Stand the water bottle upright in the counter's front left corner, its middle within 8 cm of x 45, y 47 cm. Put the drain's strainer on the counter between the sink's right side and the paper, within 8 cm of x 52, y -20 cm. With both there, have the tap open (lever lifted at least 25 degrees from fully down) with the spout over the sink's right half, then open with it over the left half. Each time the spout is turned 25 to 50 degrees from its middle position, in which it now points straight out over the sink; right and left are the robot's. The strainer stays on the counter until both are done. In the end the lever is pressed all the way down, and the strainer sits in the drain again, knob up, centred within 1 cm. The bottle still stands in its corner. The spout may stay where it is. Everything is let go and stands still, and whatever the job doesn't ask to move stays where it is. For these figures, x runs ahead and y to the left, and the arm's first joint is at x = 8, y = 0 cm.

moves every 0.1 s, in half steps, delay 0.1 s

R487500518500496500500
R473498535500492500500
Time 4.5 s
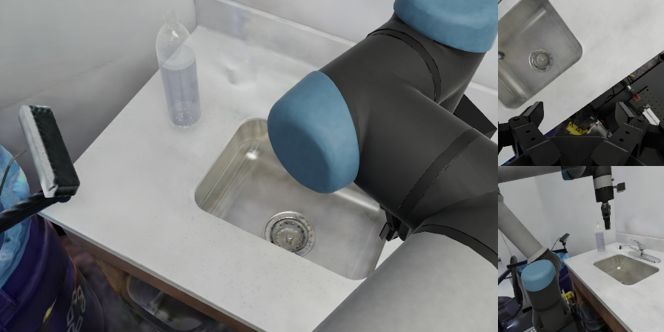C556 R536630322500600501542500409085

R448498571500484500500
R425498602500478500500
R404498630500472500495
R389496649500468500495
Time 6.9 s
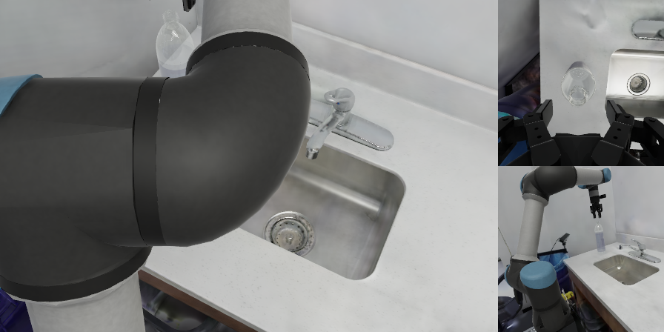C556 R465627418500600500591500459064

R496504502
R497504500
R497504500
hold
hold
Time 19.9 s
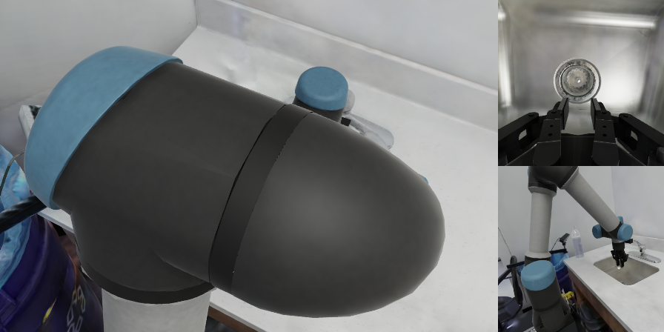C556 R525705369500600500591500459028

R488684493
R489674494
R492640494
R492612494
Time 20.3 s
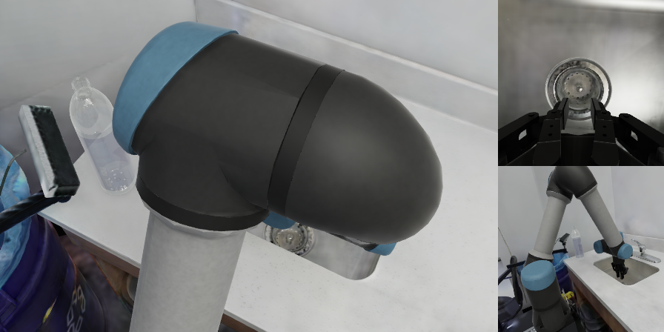C556 R524727369500600499591500459028

R494574495
R495546496
R497524498
R498512499
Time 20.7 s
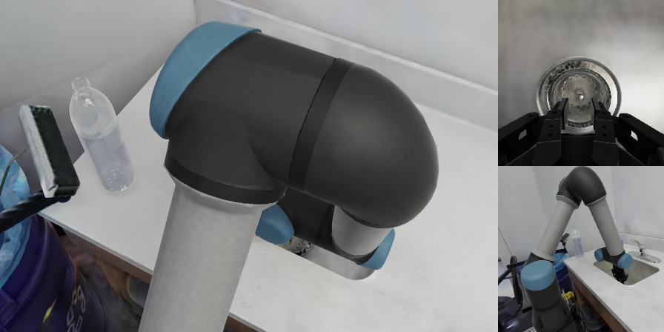C556 R523738368500600499591500459028

R500504500
hold
hold
hold
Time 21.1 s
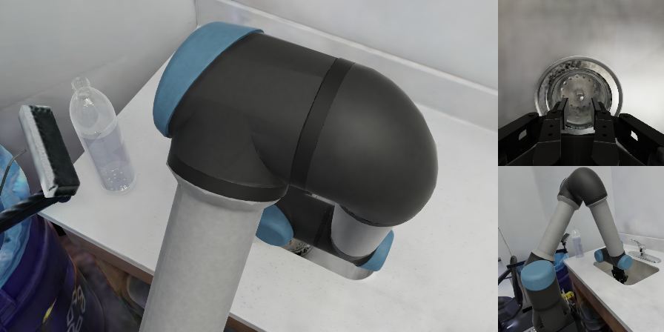C556 R523739368500600499591500459028

hold
R499512502
R499522502
R499532502
R500536500
R500536500503500500500
R500536500
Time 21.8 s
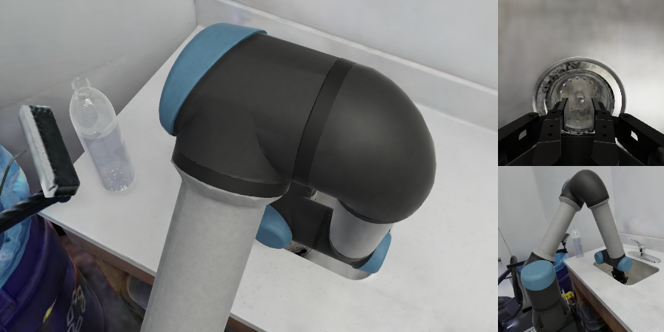C556 R523742368500600499591500459028

R500526500
R500518500
R500510500500498500472
R500506497499498502472
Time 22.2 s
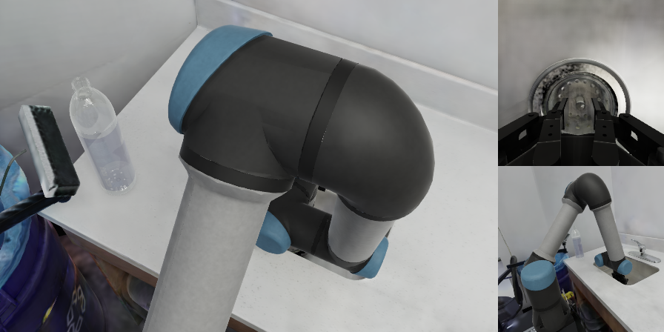C556 R523745368501600500591500459028

R501504498499500502472
R501502498
R500502500500500500487
R500502500500500500488
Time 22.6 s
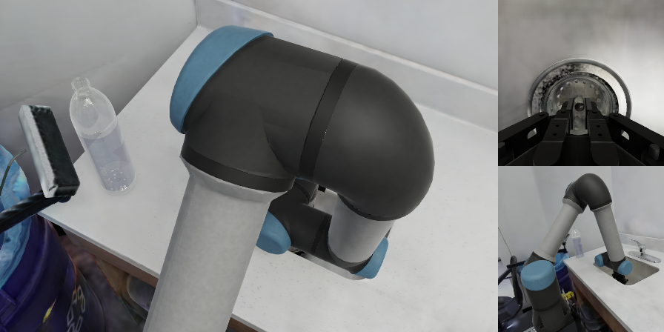C556 R523746368500600500592500460012

R500502500500500500488
R500500500
R500500500
R498500499
R501500498
R501500498
R501500498
R498500499
R498500499
R498478499
R500454497
R500408497
R500368500
R500330500
R500306500
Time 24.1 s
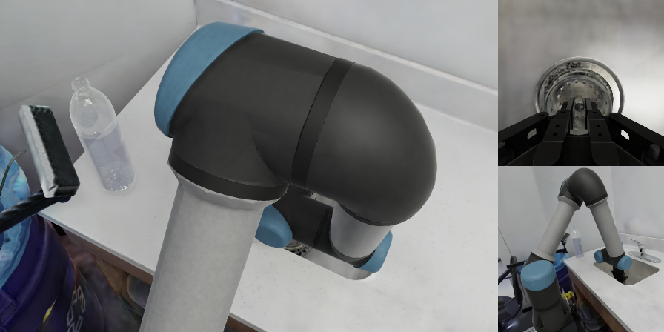C556 R523737368500600500592500460012

R504292495
R506286492
R527290478
R548294466
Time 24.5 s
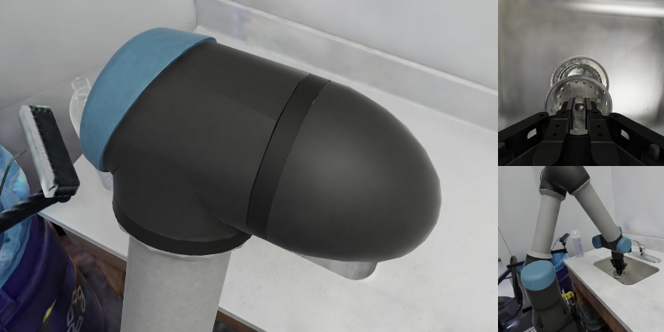C556 R523714368500600500592500460012

R583324443
R614352426
R641396406
R660432395
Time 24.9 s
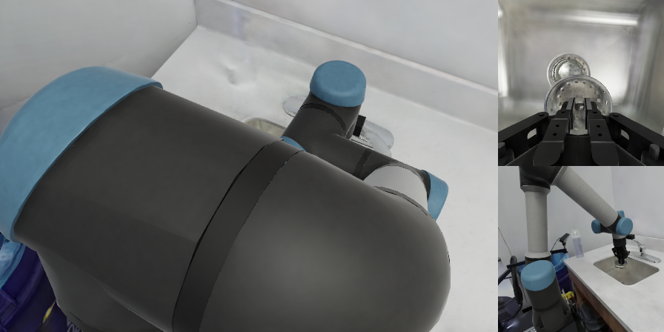C556 R532692363500600500592500460012

R670462388
R675482384
R678492381
R679498380
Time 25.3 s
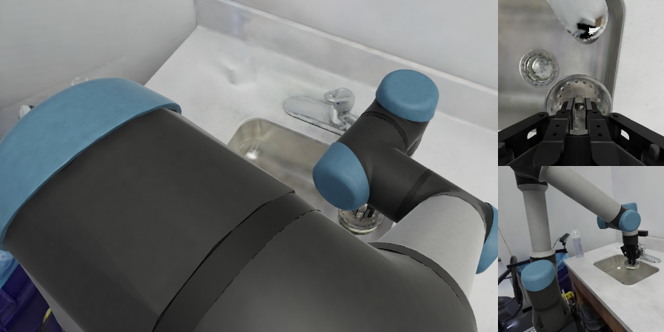C556 R552686350500600500592500460012

R679502380
R679504380
R659524392
R641542406
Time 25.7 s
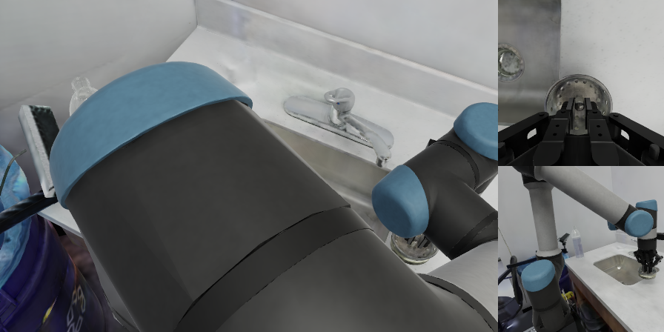C556 R574687336500600500592500460012

R601556433
R564562458
R535560477
R517556488
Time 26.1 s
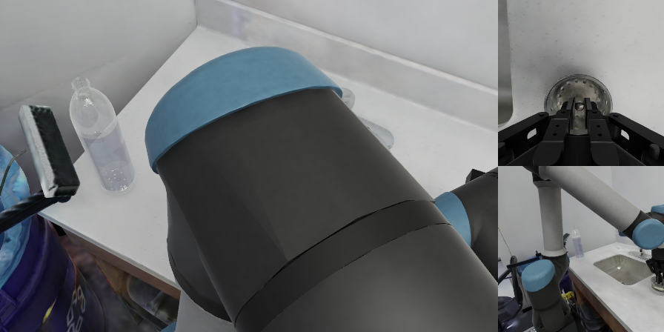C556 R587693327500600500592500460012

R508540493
R502526497
R500514497500500500516
R500508497500500500516
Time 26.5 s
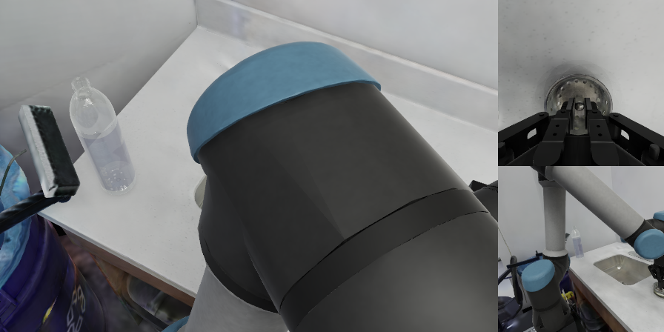C556 R589698327500600500592500460012

R500504497500500500516
R500502497500500500516
R500502497500500500507
R498500499
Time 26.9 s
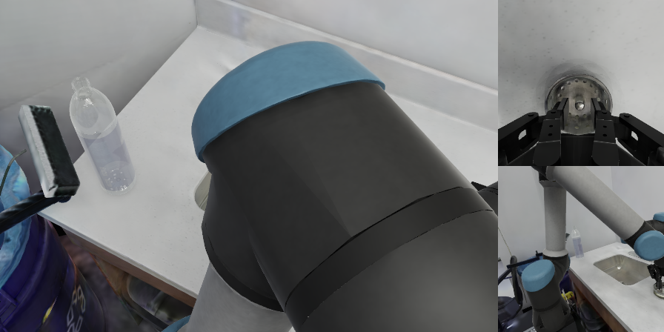C556 R589698326500600500592500460028

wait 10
R500476500
R500452500
R492408507
R483374512503502500500
R443374539508504493495
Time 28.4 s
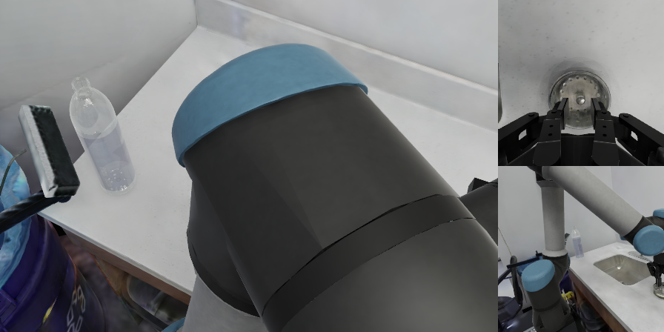C556 R588693326500600500592500460028

R406386564514506488495
R371408588519508484491
R350426602520510483492
R337440610523510483492
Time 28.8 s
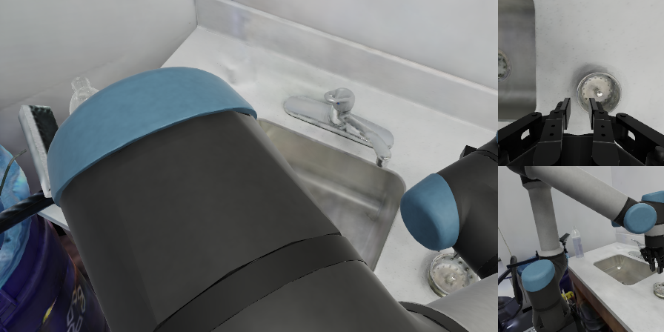C556 R579679333504600505591498458023

R332448616524510481493
R333458624524510481492
R337466632526510479492
R347480645524510481500
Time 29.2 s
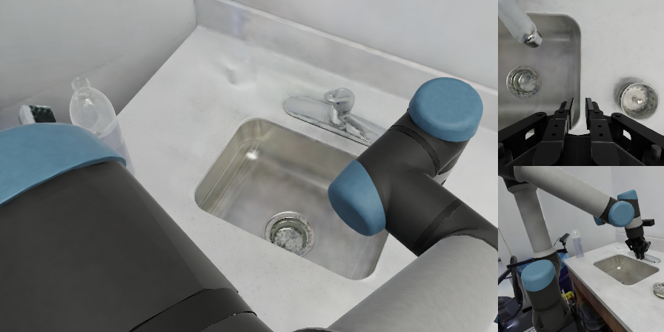C556 R560673347513598514588495454015

R357490655523510483500
R372506666522508484500
R384518676520508483500
R407524676518508486500
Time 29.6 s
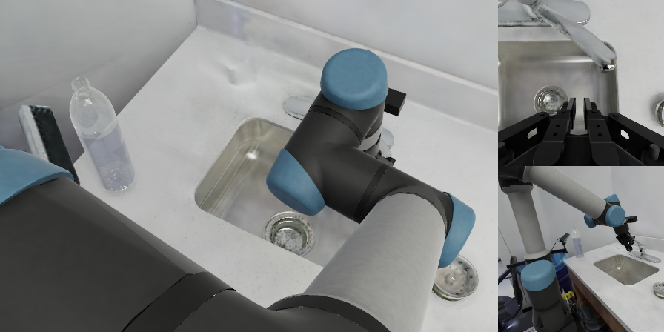C556 R543671365521595523586493449011

R427526673515506486500
R460518658512504491500
R488510642506502495500
R513498612
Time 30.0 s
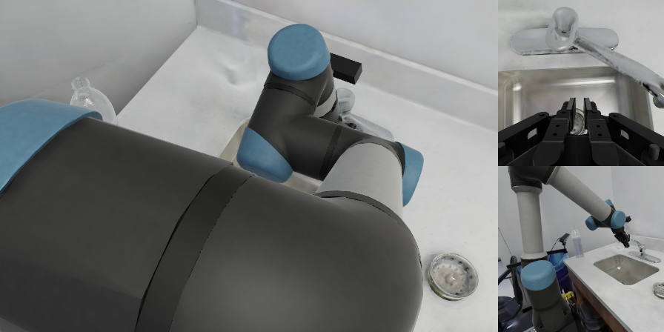C556 R533673386527592528584492447011

R528486589499500502500
R538476566486494512500
R541468549473488522500
R545464539461484531500
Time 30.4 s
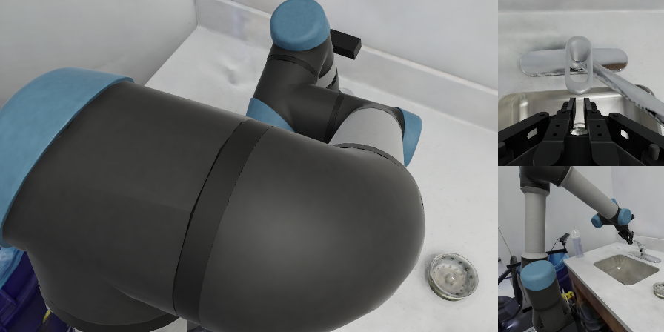C556 R536671397526593528585492447011

R546462535454482538500
R546464532453480539500
R544466531453480539500
R533476523465486529500
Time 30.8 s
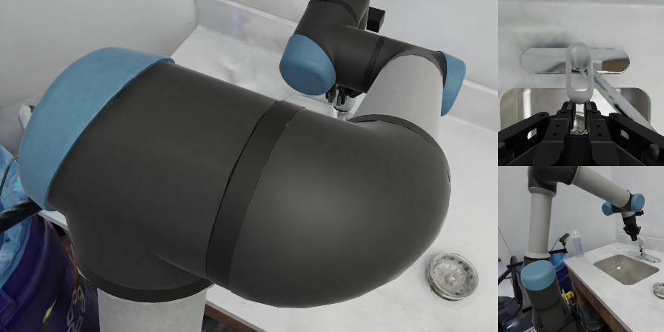C556 R541667402511599512589496454011

R522486517477490520500
R514494511489494512500
R508500506494498505500
R505504504
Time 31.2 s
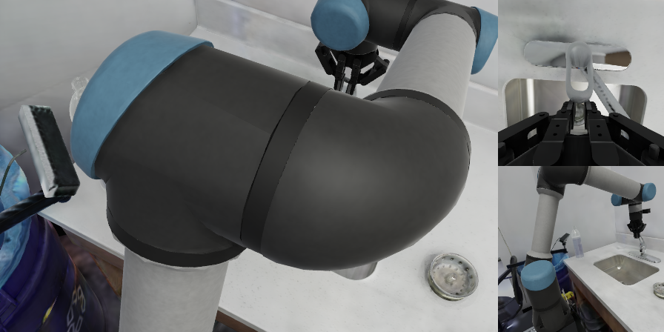C556 R544664404501600501591500459011

R503504502
R503504502
R503504500
R503504500
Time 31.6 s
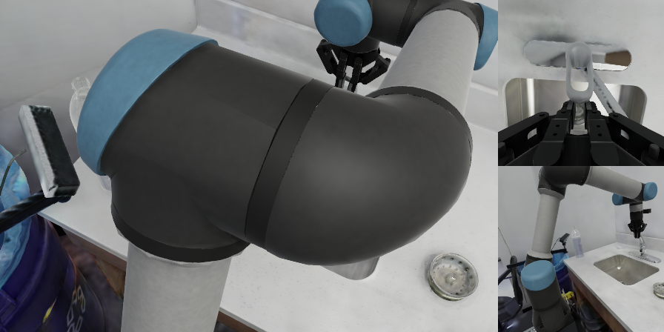C556 R544664405500600500591500459011

hold
hold
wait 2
R502494474
R505486451
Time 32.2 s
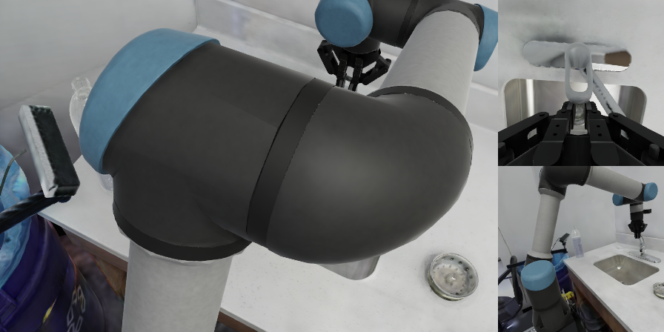C556 R545665405500600500591500459011

R545482424
R584480406
R624482396
R652486389
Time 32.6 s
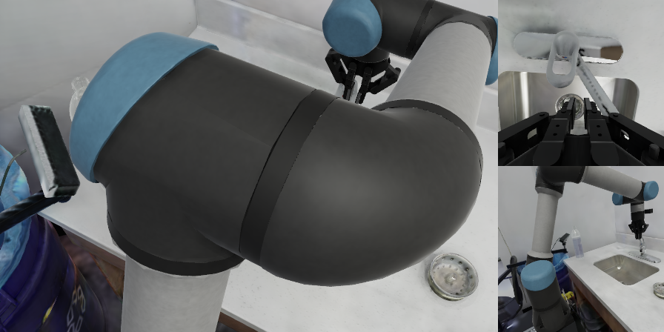C556 R549664397500600500591500459011

R649506400
R639526410
R596558432
R556584452
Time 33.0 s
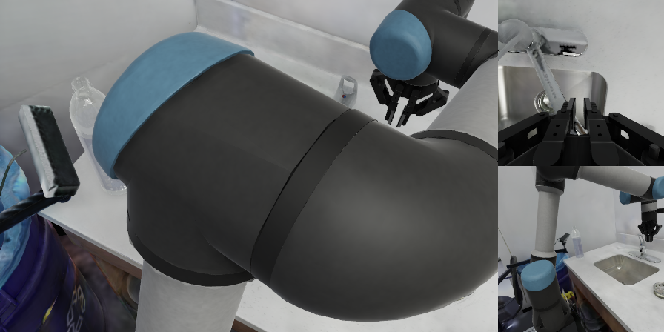C556 R567665385500600500591500459011

R491574456
R441560452
R398538453
R368518455
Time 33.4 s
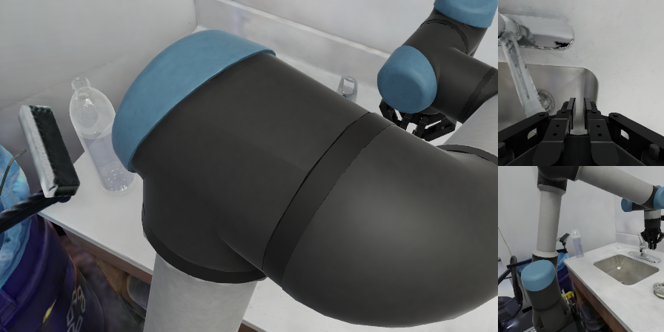C556 R569674379500600500591500459011

R351506468
R342500480
R338496498
R338496512
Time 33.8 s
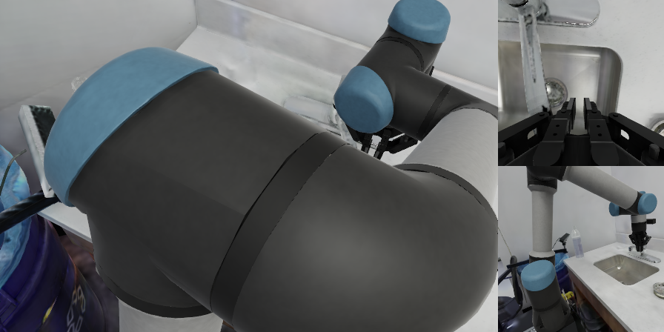C556 R552676375500600500591500459011

R340494532
R344494547
R350494565
R358496578
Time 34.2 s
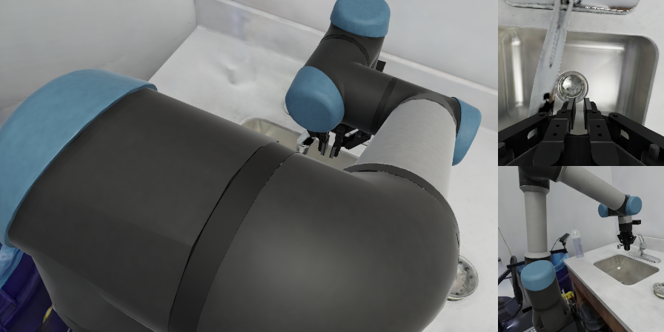C556 R533675378500600500591500459011

R381496578
R400498572
R430498552
R456498535
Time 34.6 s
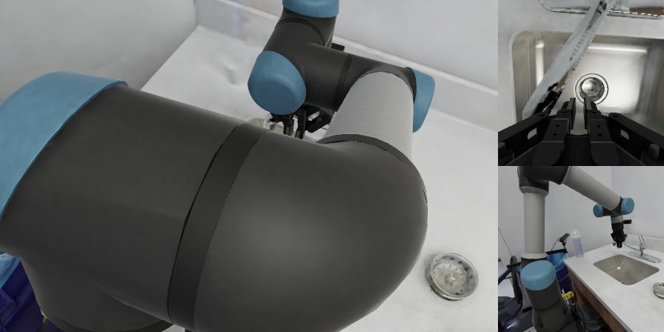C556 R519675387500600500591500459011

R474498521
R484498511
R491498506
R493498502
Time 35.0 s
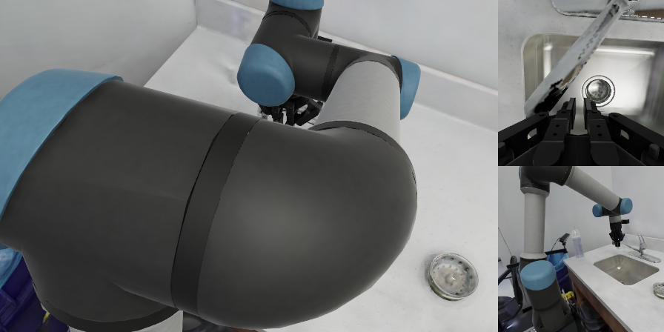C556 R515675390500600500591500459011

R496498502
hold
hold
hold
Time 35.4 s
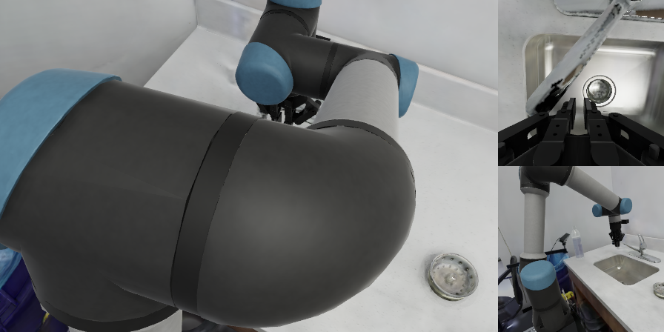C556 R515675390500600500591500459011

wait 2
R508476499
R517452498
R540414510
R563380523
R594384558
R618396592
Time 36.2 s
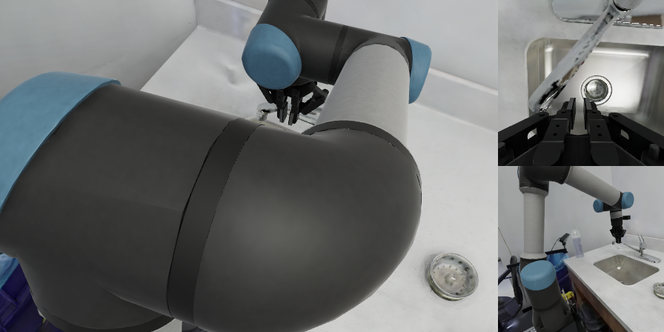C556 R518667391500600499591500459011

R635418617502500501505
R644438632502500501505
R639468621502500501505
R633492606500500500505
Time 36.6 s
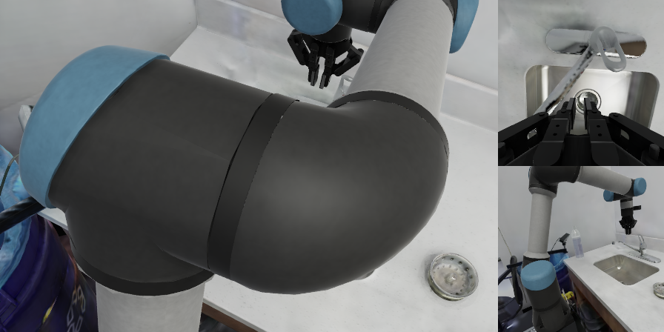C556 R533656404500600500591500460014

R613516573
R595534547
R558536513
R526532489
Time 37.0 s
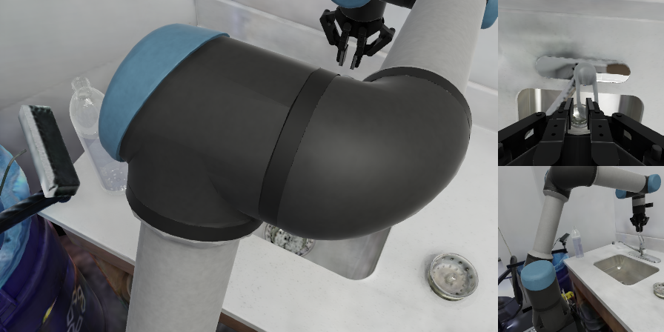C556 R546657415500600500591500460016

R495526471
R474524458
R460526450
R451528445
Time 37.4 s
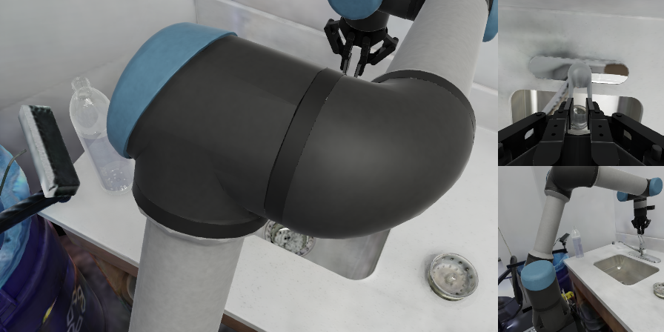C556 R547660412499600500591500460016

R450530450
R452530454
R461528463
R466524469
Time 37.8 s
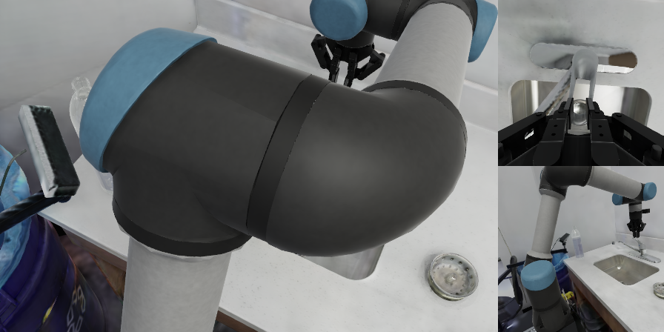C556 R541664407499600500591500460016

R473520477
R476518479
R484512485
R488508489
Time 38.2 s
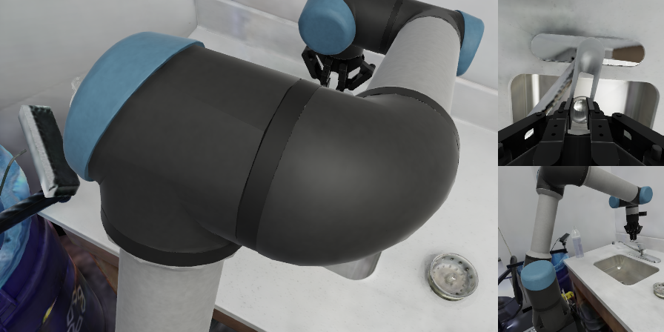C556 R538667404500600500591500460016

R492506491
R494504491
R498504493
R498504493
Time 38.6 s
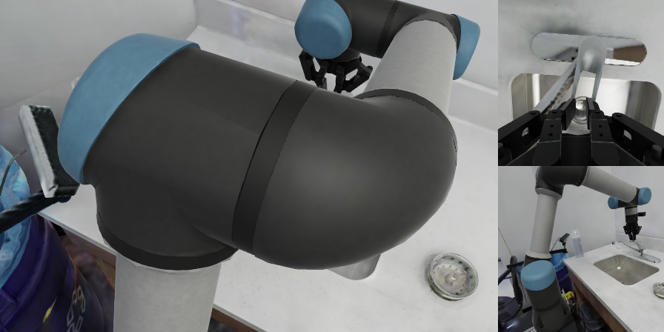C556 R537668404500600501591500460016

R498504493
R498504493
R503480492
R506456492
R534462455
R560472420
R587496382
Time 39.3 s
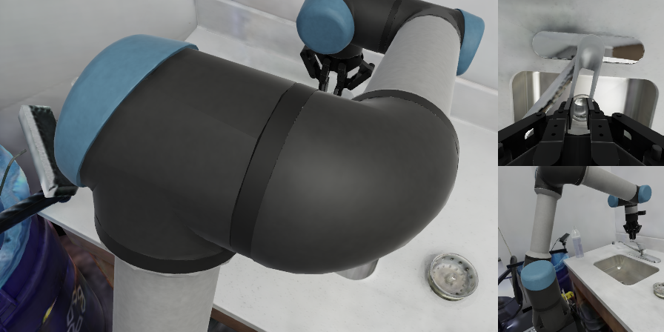C556 R538665402500600500591500460016

R603516355
R612530336500500500505
R616540327500500500505
R617544323500500500507
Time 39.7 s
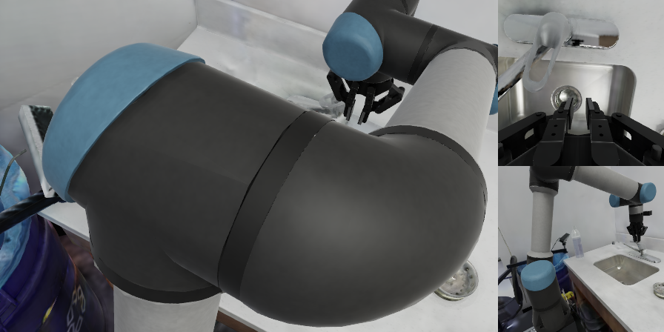C556 R549666386499600500592500460016

R617546323501500498506
R617546323
R617546323
R617546323
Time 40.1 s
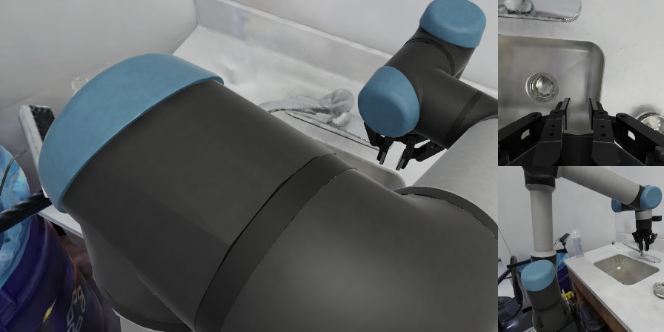C556 R563672366499600500592501460023

R617548323
R616548324500500500504
R613550327
R595560351500500500505
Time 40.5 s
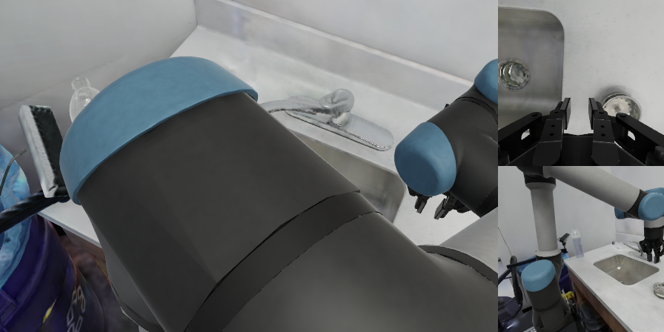C556 R578678345499600500592501460023

R579570376500500500505
R552576414
R531578446
R516560469
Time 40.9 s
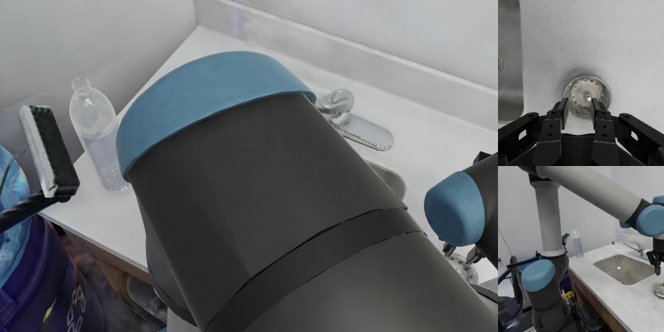C556 R588685330499600500592501460028

R508542483
R503524490
R502514494
R501508496
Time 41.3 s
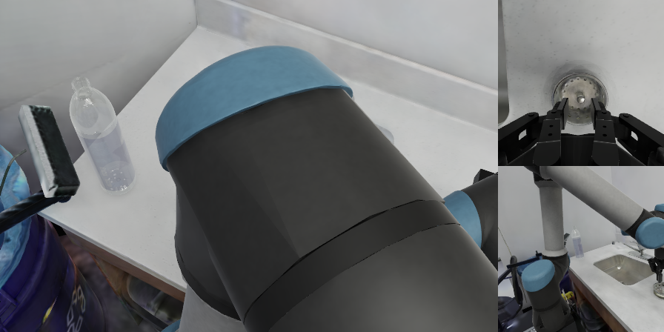C556 R589691327499600500592501460028

R501504496
R500502497
hold
hold
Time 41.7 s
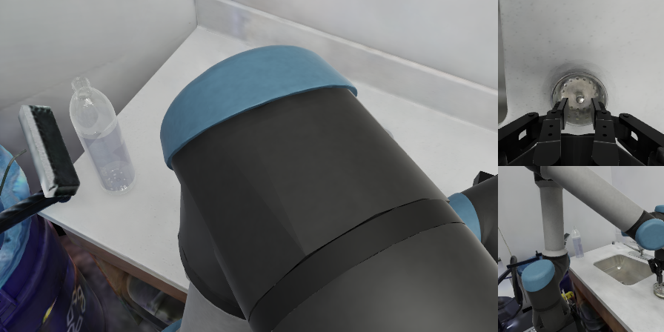C556 R589692327499600500592501460028

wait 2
R500510500
R498522499
R498530499
R498536499
R500538500
R500536500
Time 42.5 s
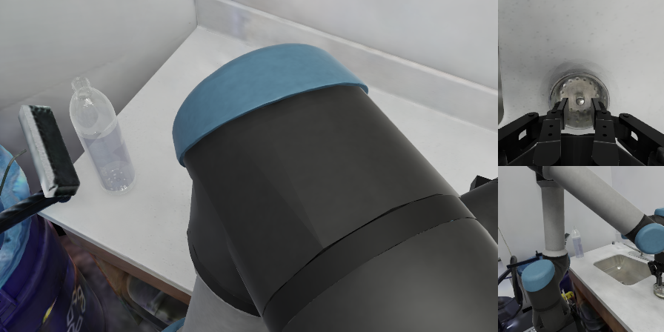C556 R589695327499600500592501460028

R500528500
R500518500
R500510500500502500472
R500506500500502500472
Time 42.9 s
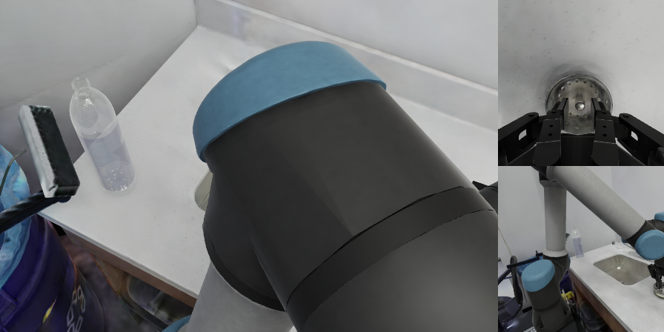C556 R589698327499600500592501460028

R500504500500502500472
hold
R500502500500500500487
R500502500500500500488
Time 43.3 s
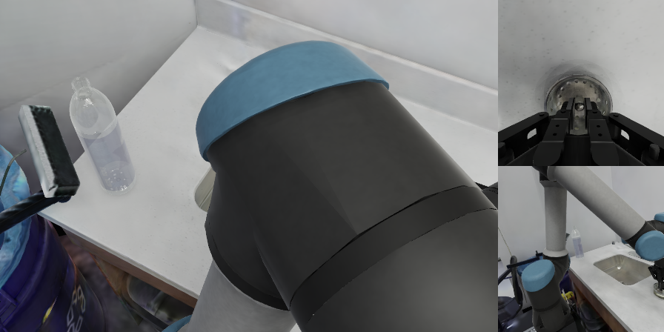C556 R589699327500600500591500459012

R500502500500500500488
R498502499500500500488
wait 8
R498476499
R498450499
R470424517
R442404537
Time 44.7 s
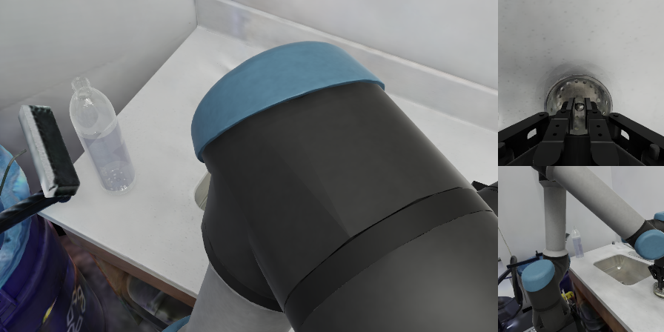C556 R589697327499600500591501459012

R400418565
R365438586
R340460602
R325474611
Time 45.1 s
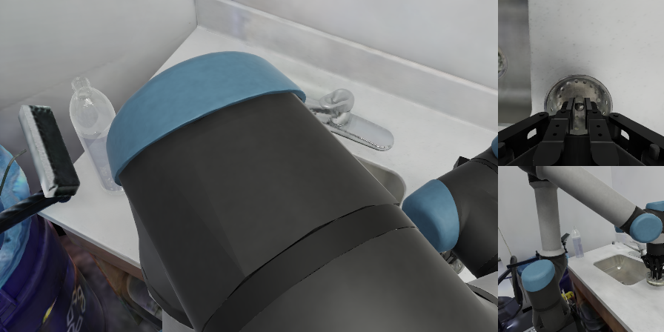C556 R579688333499600500591501459012

R316482614
R312486616
R310494615
R310500615
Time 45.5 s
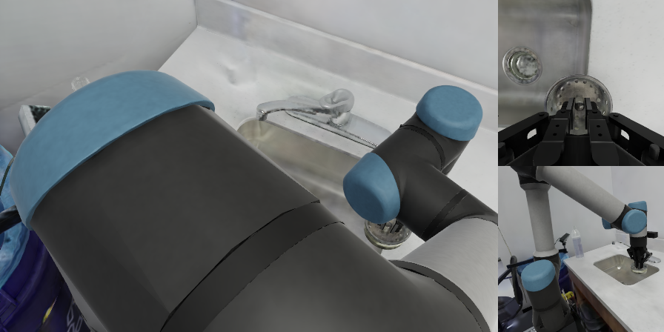C556 R558686347499600500591501459012

R317528612
R325556608
R353602592
R379638577
